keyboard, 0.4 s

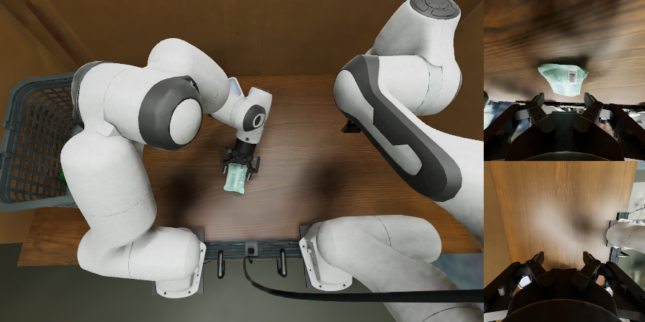R 285 575 340, 0 100 2, 2 2 -100, 85. L -22 863 248, -27 68 -68, 96 10 -27, 85. Camera 907, 0 94 33, 100 0 0

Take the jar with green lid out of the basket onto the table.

L> a43 r107 w22 i3 e11 l8
